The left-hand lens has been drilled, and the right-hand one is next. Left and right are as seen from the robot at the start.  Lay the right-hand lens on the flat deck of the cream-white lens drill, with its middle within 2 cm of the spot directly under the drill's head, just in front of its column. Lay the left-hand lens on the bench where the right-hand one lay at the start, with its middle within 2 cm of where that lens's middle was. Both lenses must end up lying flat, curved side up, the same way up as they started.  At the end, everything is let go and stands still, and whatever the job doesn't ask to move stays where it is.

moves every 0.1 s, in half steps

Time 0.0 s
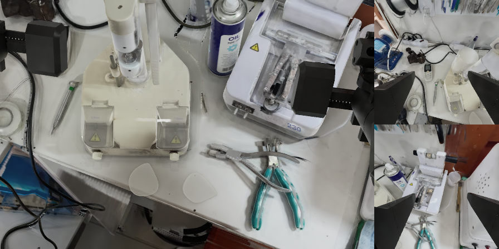C568 R557637323511566574599499486086 L443634341512564576599500484086

R493508502500496500500
R471532507498488500500
R439560512496476499500
R411588511494462499500
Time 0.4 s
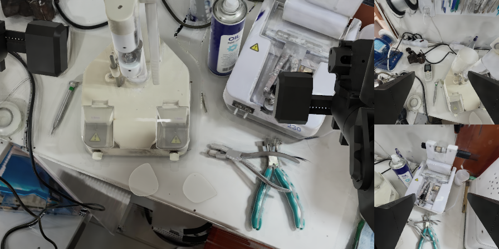C568 R549646325503568573600499497086 L443634341512564576599500484086

R388610501494454500500
R374626483494448500500
R371634462494446499500
R375632440494444499500
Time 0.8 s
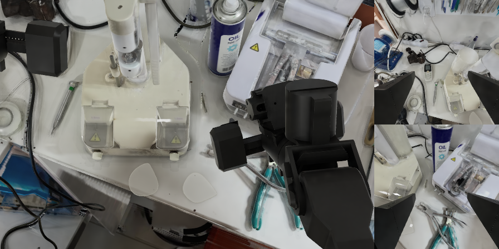C568 R524671320477571567594499533086 L443634341512564576599500484086

R387624423496444499500
R408610413496450499500
R430590417496458499500
R451566430496468499500
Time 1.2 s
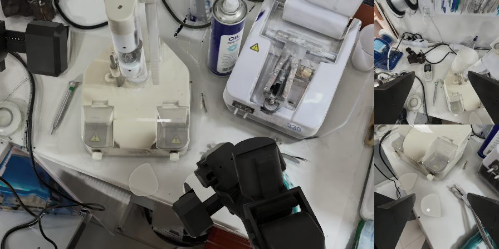C568 R508690305459573555580500560086 L443634341512564576599500484086

R474538456500482502500
R490516481500492500500
R497502497
hold
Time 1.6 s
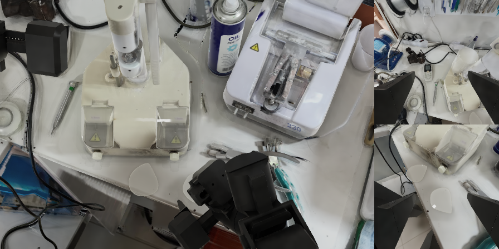C568 R505695300455573551575500566086 L443634341512564576599500484086

hold
hold
hold
R500502500500500500477
R500506502500502502477
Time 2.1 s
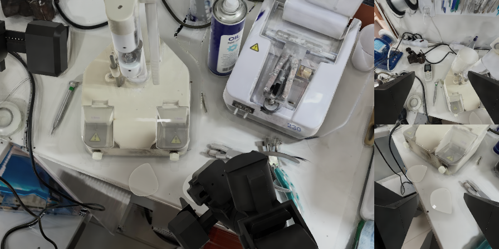C568 R505695300454573551575500566063 L443634341512564576599500484086

R497508503500500502490
R497510503500500500510
R500510502
R500508500
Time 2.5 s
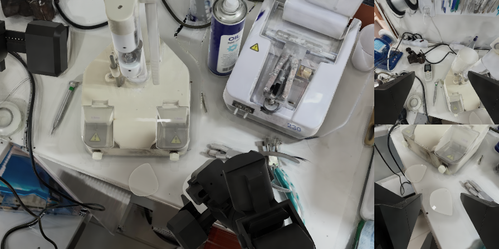C568 R504696300454573551575500566063 L443634341512564576599500484086

R500508500
R500510502
R498508501
R498506500
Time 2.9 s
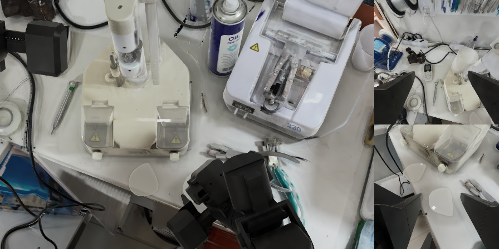C568 R504698301454573551575500566063 L443634341512564576599500484086

R498506500
R498508501
R500510502
R500510500
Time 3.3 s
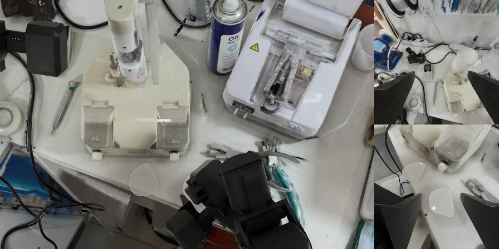C568 R504699301454573551575500566063 L443634341512564576599500484086

R500506500
R500508500
R500508500
R500510500
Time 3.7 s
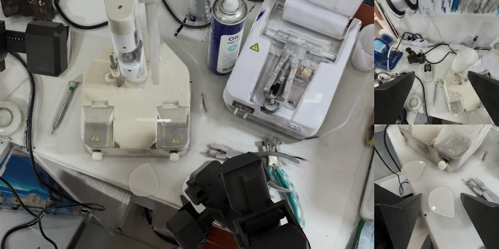C568 R504700301454573551575500566063 L443634341512564576599500484086

R500510500
R500506500
R500506500
R500508498
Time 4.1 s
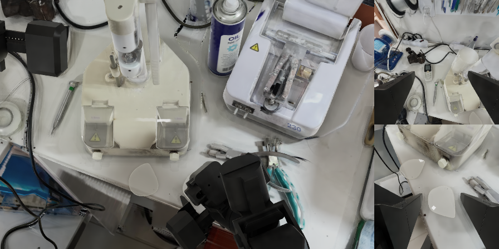C568 R504702301454573551575500566063 L443634341512564576599500484086

R500510498
R500510500
R502508500
R502506499
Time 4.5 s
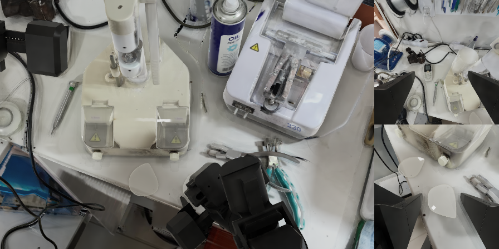C568 R504704301454573551575500566063 L443634341512564576599500484086

R500506498
R499506498
R500506500
R500506500
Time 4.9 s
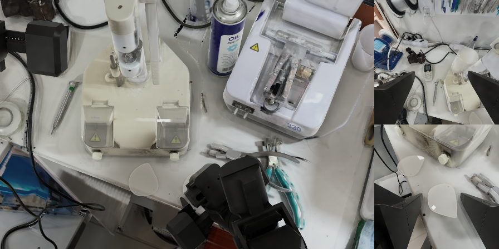C568 R504704301454573551575500566063 L443634341512564576599500484086

R500506498
R500500500
hold
hold
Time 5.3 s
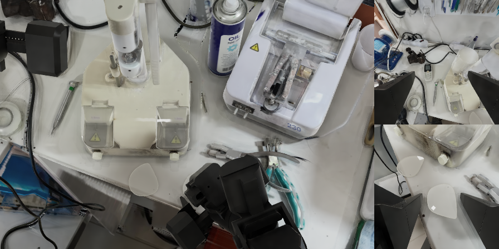C568 R504704301454573551575500566063 L443634341512564576599500484086

hold
hold
R500502500
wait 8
R499502498502500499495
R500502498502500499495
R500502500502500499492
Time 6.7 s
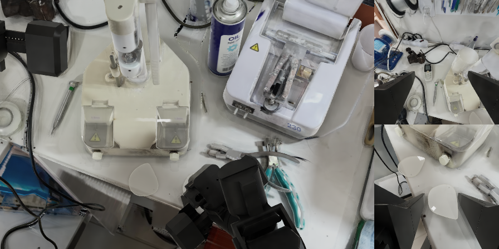C568 R503705301454572552575500566054 L443634341512564576599500484086

R500502500500500500492
R499502498500500500492
R502502500500500498492
R500502498500500500495
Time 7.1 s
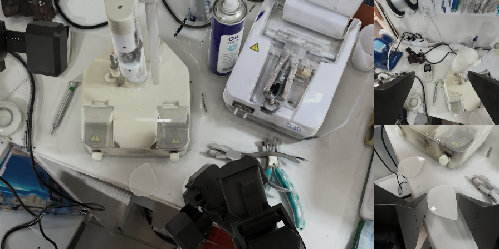C568 R503705301454572552575500566046 L443634341512564576599500484086

R500502498500500500492
R500502498500500500492
R500500500500500500495
R500500500500500500495
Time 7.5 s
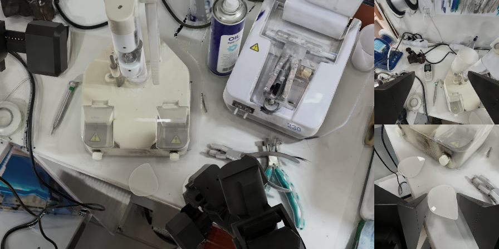C568 R503705301454572552575500566044 L443634341512564576599500484086

R500486500498502500506
R500470502
R491440512503512503500
R483418520507522506500
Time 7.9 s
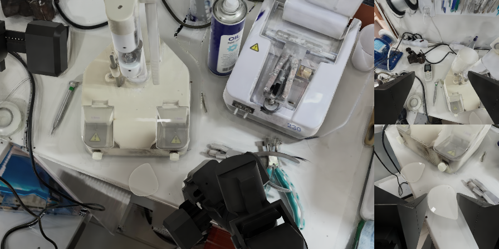C568 R503698302457572554578500562044 L443634341512564576599500484086

R476412531507528506500
R472418536507528506500
R471438532507522504500
R474456529505516503500
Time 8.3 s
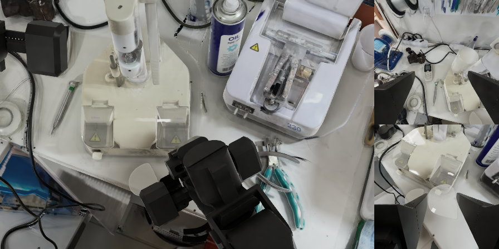C568 R498685309466569564588499548044 L443634341512564576599500484086

R487478517503508503500
R494490507
R498496501
R498494501
R500496502
R498494501
R498496500
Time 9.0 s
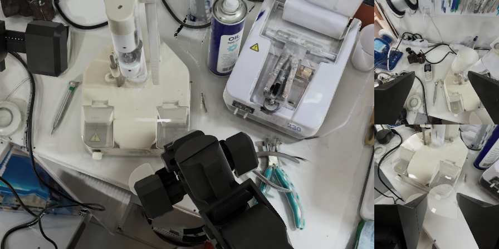C568 R497683310467569565589500545044 L443634341512564576599500484086

hold
hold
hold
R496498507
R483490529502508499500
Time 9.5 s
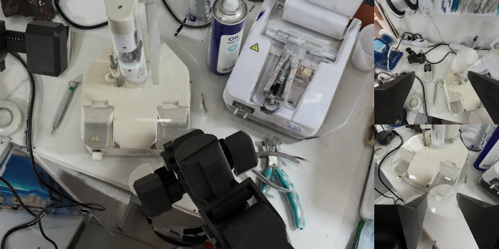C568 R496683311467568565589500545044 L443634341512564576599500484086

R464486553506516500500
R449484574510522502500
R439488582513524505500
R433492580513524505500
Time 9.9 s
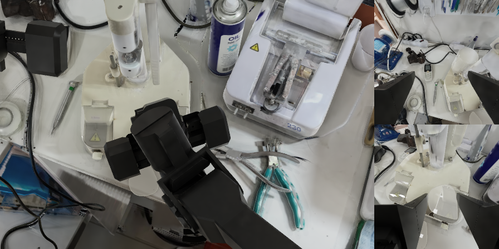C568 R486680326476563574595498532044 L443634341512564576599500484086

R436500569513522505500
R446504552511518505500
R466506531507512504500
R486504513502506500500
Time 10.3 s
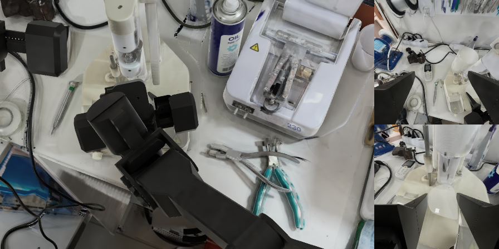C568 R476681335483557580598499522044 L443634341512564576599500484086

R497500503
hold
hold
hold
R501502504
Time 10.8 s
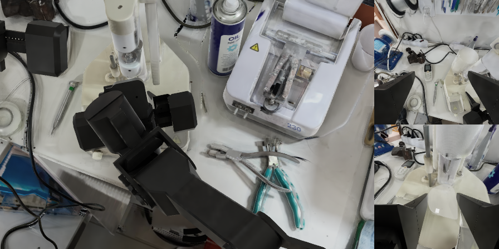C568 R476681335483558580598499521044 L443634341512564576599500484086

R500504506
R500502508
R500502508
R498500508
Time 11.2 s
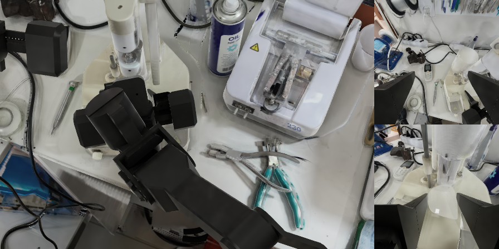C568 R476681336483558580598499521044 L443634341512564576599500484086

R498502508
R498504508
R500502506
R499504504
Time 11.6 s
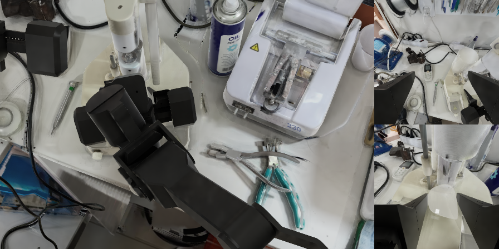C568 R476682338483558580598499521044 L443634341512564576599500484086

R499508504
R500500500
R500500500
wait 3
R500502500
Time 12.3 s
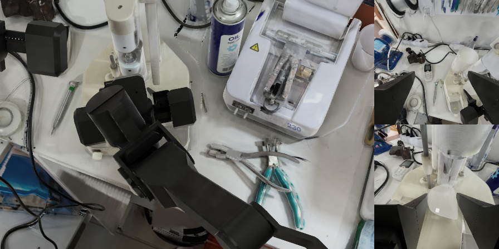C568 R476683338483558580598499521045 L443634341512564576599500484086

R500504498
R500506498
R500506500
R500506500
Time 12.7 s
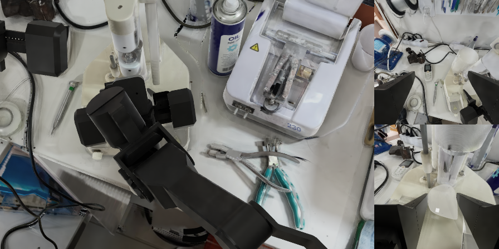C568 R476683338483558580598499521045 L443634341512564576599500484086

R500506500
R502506500
R500508498
R502508499
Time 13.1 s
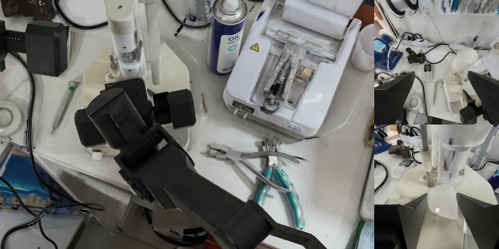C568 R476684338483557580598499521045 L443634341512564576599500484086

R502506500
R500500500
R500500500
hold
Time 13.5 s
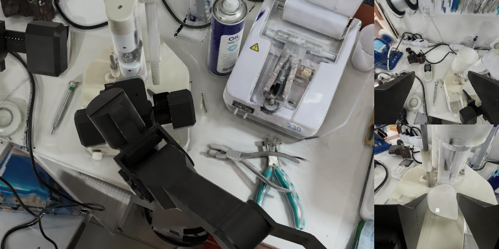C568 R476684338483557580598499521045 L443634341512564576599500484086

hold
hold
R500502500500500500516
R502502500502500500516
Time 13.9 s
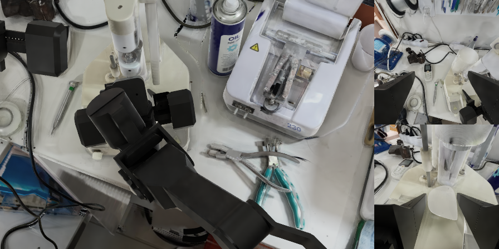C568 R476684338483557580598499521056 L443634341512564576599500484086

R500502500500500500510
hold
hold
hold
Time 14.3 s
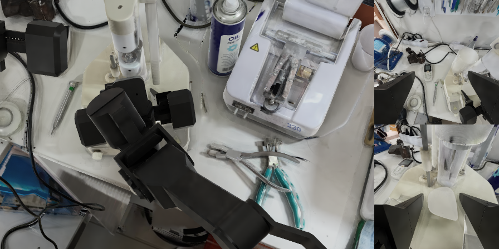C568 R476684338483557580598499521059 L443634341512564576599500484086

hold
R502492492
R504486484
R508470461496498499500
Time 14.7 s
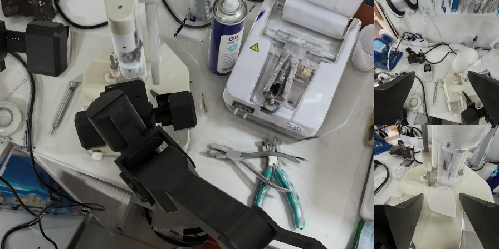C568 R476682335483558580598499522059 L443634341512564576599500484086

R514460442492496498500
R516456428484500498517
R518454426478504497517
R512462443481504495508
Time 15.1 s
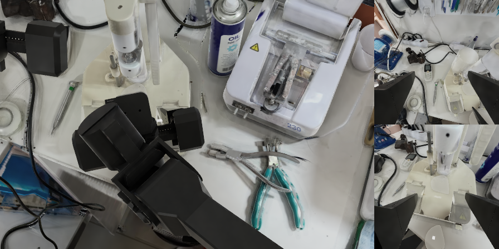C568 R479674322485567573598499521078 L443634341512564576599500484086

R509472463484500496500
R504488483492500498500
R501496494
hold
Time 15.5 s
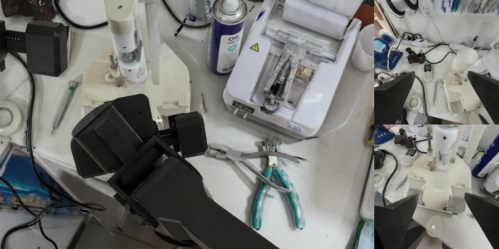C568 R480671319486570569598499521077 L443634341512564576599500484086

hold
hold
R500506498498502500500
R496516493493506502500
R494534490484514504500
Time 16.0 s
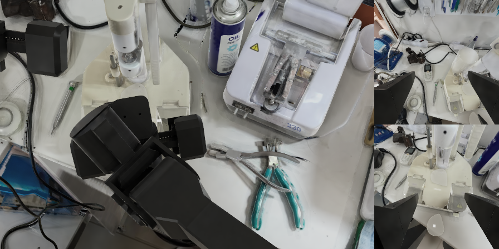C568 R480674318487573568598500518077 L443634341512564576599500484086

R494548484478522505500
R493560478474528504500
R495566472472534503500
R498566468472538503500
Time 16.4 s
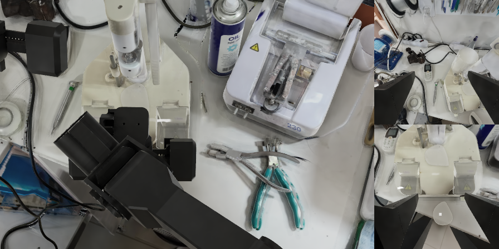C568 R479685313498583556600505497077 L443634341512564576599500484086

R500564467475540500500
R502562467478538499500
R506554468482536498500
R507544473487532495500
